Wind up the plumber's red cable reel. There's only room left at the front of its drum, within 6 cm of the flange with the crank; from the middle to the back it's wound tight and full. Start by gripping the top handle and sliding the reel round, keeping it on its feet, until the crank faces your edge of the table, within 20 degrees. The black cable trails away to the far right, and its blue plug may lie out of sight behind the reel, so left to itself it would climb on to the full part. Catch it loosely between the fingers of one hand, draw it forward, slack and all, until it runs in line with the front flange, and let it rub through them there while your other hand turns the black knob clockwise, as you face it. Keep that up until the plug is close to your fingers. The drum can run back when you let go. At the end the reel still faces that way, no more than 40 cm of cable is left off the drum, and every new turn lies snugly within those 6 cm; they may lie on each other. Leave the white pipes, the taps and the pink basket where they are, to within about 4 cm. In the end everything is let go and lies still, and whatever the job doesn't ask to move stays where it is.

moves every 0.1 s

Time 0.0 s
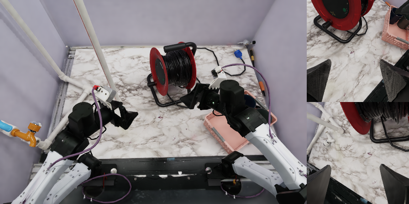C561 R542670350445542573580551531087 L480669341572520567570476432086

L508493510502502501500
L517485520504503502500
L524478528506504502500
L528464533510505501493
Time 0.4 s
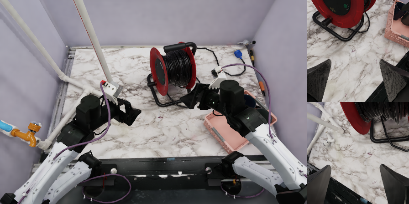C561 R542670350445542572580551531087 L484672346571527565570477433086

L529451533514506499493
L528446531516506498495
L529446531516507497500
L530449530516508498500
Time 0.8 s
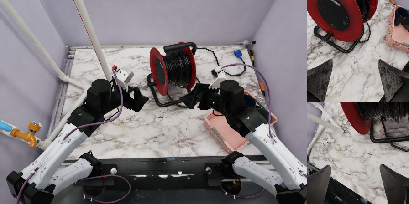C561 R542670350445542572580551531087 L492666357573526563568483429080

L529450529515508498500
L530452530515508498493
L530455530515509499493
L529457529514509499495
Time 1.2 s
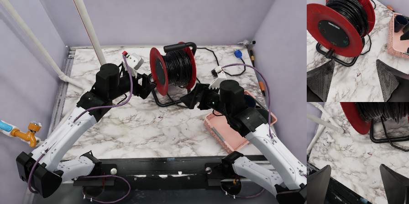C561 R542670350445542572580551531087 L501658368576523561564489424073

L528460532514509499500
L527462533515509499500
L526464532515509499500
L525467535515509500500
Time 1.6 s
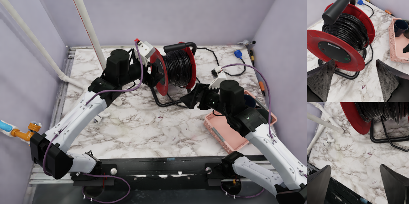C561 R542670350445542572580551531087 L510654378580522556558496419073

L523468538515508500500
L521468539515508500500
L520472540515508500500
L520474539515509500500
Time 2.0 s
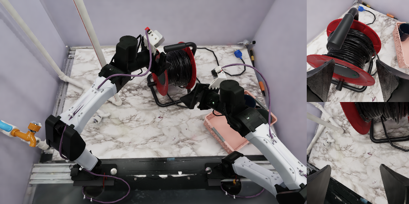C561 R542670350445542572580551531087 L517652390583520553553503415073

L518475537514508500500
L513477527512507499500
L510477522511506499494
L508477518511506499494
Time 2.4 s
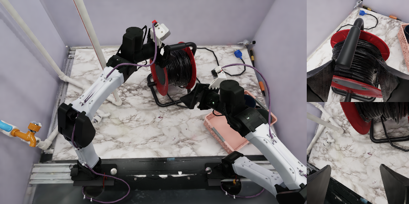C561 R542670350445542572580551531087 L522651399585519549548509413070

L508475518511505498500
L506480517509504499500
L505483514508504499500
L504482512507503499500
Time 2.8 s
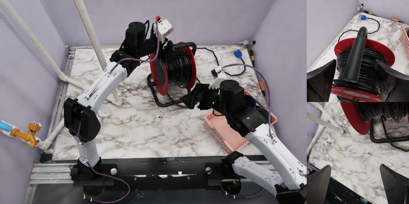C561 R542670350445542572580551531087 L525650404586516548546514412068

L502483510507503499500
L501484510506503499500
L501485510505503499500
L501486510505503499500
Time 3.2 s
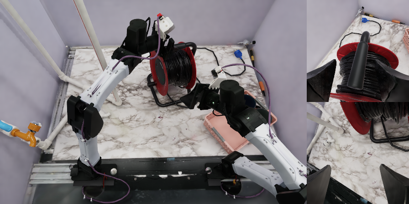C561 R542670350445542572580551531087 L526648407587515547544517412068

L500488506504502499500
L499488503503502500500
L497487501503501499500
L497486501504501499500
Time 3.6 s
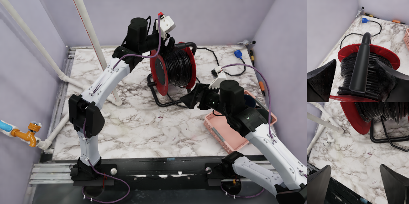C561 R542670350445542572580551531087 L527648408587515546544517412068

L497488501503501499500
L497488501503501499500
L498488501503501499500
L498490501
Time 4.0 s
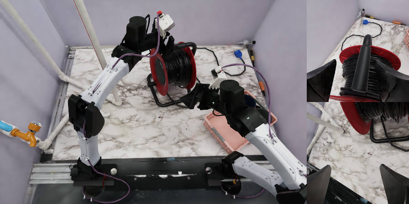C561 R542670350445542572580551531087 L526646408588513546543519412068

L499496500
hold
hold
hold
L502512500498503504500
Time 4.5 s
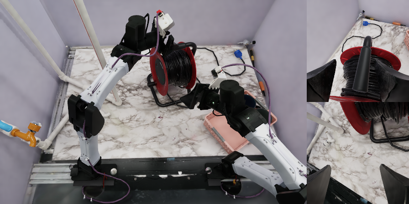C561 R542670350445542572580551531087 L526645408588513545543520412068

L504521500496505508500
L504521500496505507500
L503525499495505509500
L502525497495505509500
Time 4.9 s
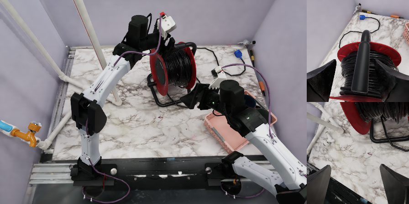C561 R542670350445542572580551531087 L528651408589520541537519409068

L502521497496505508500
L502519497496505507500
L501515497497503505500
L501512497497503505493
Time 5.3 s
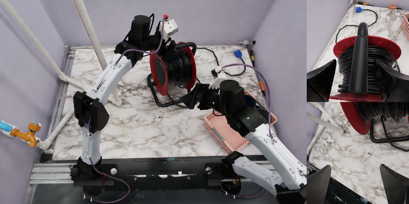C561 R542670350445542572580551531087 L528655408589527537533519407067

L501511497498503504493
L502511498498503504495
L502513498497503504500
L502512498497503504500
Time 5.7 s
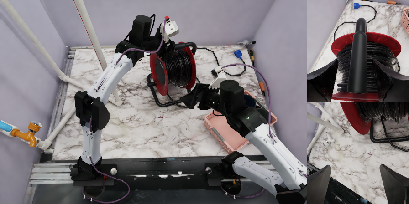C561 R542670350445542572580551531087 L528658408589530535530519407061

L502510498498503504500
L501507497498502503477
L501504497499502502477
L501503497499501501483
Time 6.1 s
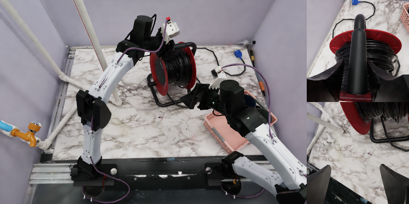C561 R542670350445542572580551531087 L528659407588533533528519406039

L502502497
L502502498
L502502498
L502501498
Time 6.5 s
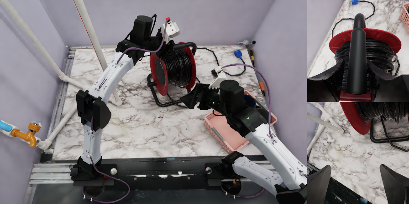C561 R542670350445542572580551531087 L528660407588533533528519406038

L502501498499501500461
L502501499499501500461
L501500501500500500474
L500500502500499500473
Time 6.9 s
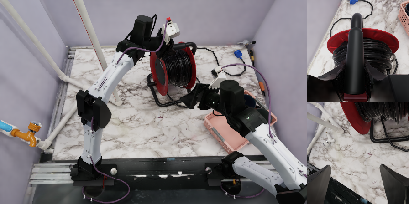C561 R542670350445542572580551531087 L529660406589534531527518405027

L500500502501499499473
L501500502
hold
hold
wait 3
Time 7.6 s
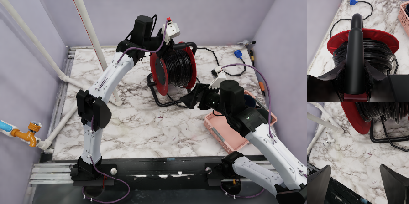C561 R542670350445542572580551531087 L529660407589533531527518405027

hold
L498500500
L498501499499491501490
L499501497499483501490
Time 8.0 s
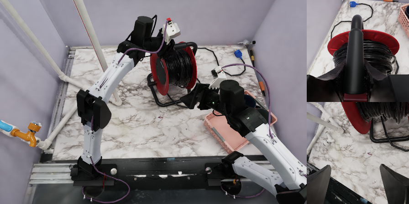C561 R542670350445542572580551531087 L530660407589531533528519406027

L499501497499475502490
L499500498498469502490
L500500498497467502490
L497500499496466501490
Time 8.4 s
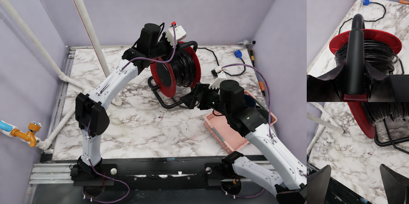C561 R542670350445542572580551531087 L532660406580531551547521414027

L495500500496465500490
L493500500496464500490
L489500502496463499490
L486500504496462499490
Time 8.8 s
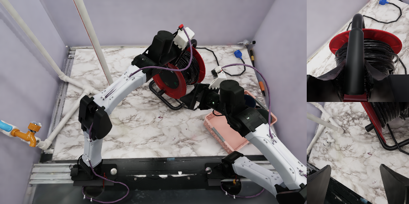C561 R542670350445542572580551531087 L534660405565532569566522428027

L484500506497462499490
L483500509497461499490
L477499512498460500490
L472499514498460500490
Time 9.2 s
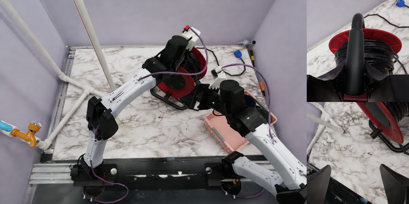C561 R542670350445542572580551531087 L536660404546533583582521447027

L462499514499460500490
L451499515499458500490
L443499514499456501490
L436499513499454501490
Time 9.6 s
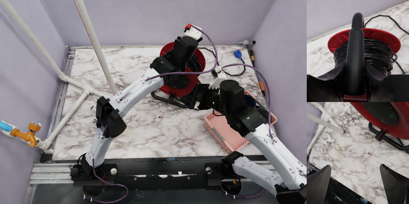C561 R542670350445542572580551531087 L534660406528534590592518465027

L432498511500460502490
L429498509501467504490
L430498507501473505490
L436498505500477506490
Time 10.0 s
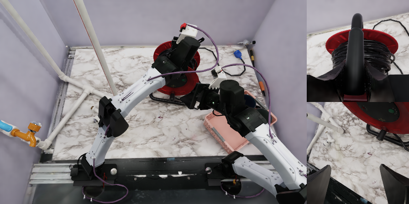C561 R542670350445542572580551531087 L529660407516531594597515478027

L437498505499479507490
L437498505498480508490
L436498505498481508490
L434498505497481509490
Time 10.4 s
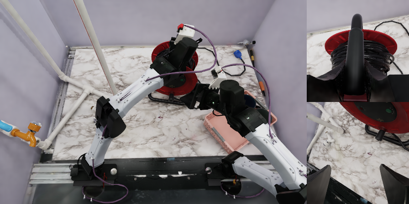C561 R542670350445542572580551531087 L528660407515530594597513480027

L433498505497482509490
L434498505497482510490
L437498505497482510490
L440498505497483510490
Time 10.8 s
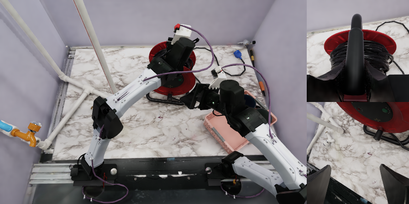C561 R542670350445542572580551531087 L525661407514530594597512482027

L442498505497483510490
L443498505497483510490
L443498505497483510490
L443498505497483510490
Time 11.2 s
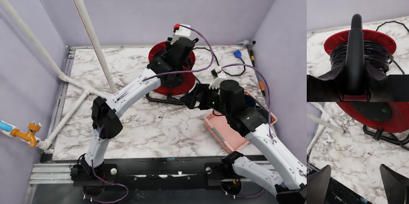C561 R542670350445542572580551531087 L524661407513530594598512482027

L445498504497484510490
L450498503497485511490
L460498500498487511490
L471498496499490510490
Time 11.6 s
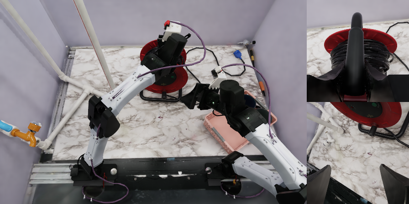C561 R542670350445542572580551531087 L514661410504533594599513491027

L482497493500493509490
L489497491499496508490
L493497492499497507490
L494497492500498506490
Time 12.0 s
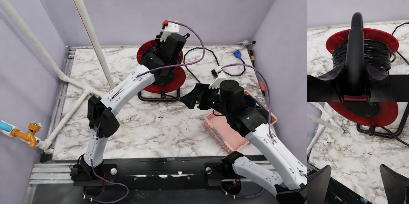C561 R542670350445542572580551531087 L511661410499533594598517495027

L496496493500499505490
L499497495500500504490
L502497496
L505497497
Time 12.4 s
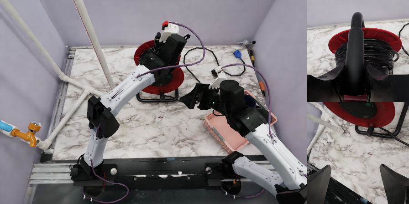C561 R542670350445542572580551531087 L508661408495533594598522498027

L506497498
L507497499500503499490
L507497499500503498490
L507497499500503498490
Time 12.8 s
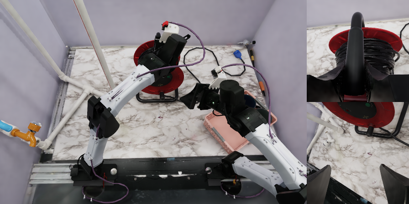C561 R542670350445542572580551531087 L508661408494534594597523498027

L508497500501503498490
L508498500501503497490
L508497500501503497490
L505497500501503497531
L503497500501503497531
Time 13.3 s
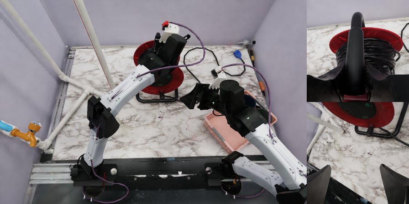C561 R542670350445542572580551531087 L507660408493534594597525499041

R504504506496504500495 L504495486501502497530
R509507511492507500495 L513496474501504493500
R513511516489511500500 L519502463500504492500
R515509518487513501494 L519500456500503492500
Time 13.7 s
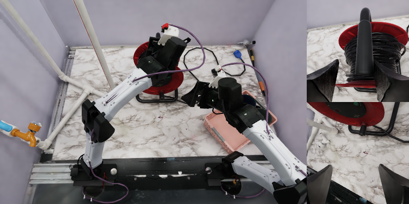C561 R545675353451549572583551521081 L505656399492532594595530498059

R514503517488513502495 L519500454500503491500
R513499517489513502500 L519505458500502490500
R514501518488514502495 L521522462499502488500
R515504519487515502495 L526538464497502487500
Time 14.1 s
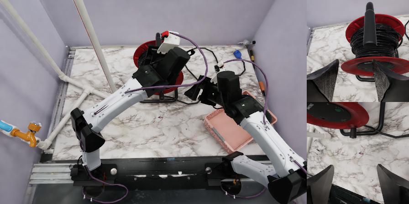C561 R548678359460558571585553504074 L504650384491529595596529500059

R514504517488514502500 L529547470496503487500
R514504516488514501495 L531553475496503485500
R513503514488513501495 L531557478497502484500
R513503516488514501500 L530559480498502482500
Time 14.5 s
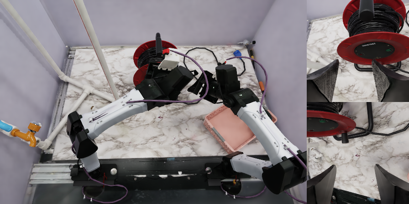C561 R552681364469567567584552486068 L504660375490531595595530500059

R513505516488514501494 L531560483499502480500
R513507514487514501495 L531561487499503480500
R513507514487514501500 L530560490499502480500
R513507513487515501500 L530561492500503480500
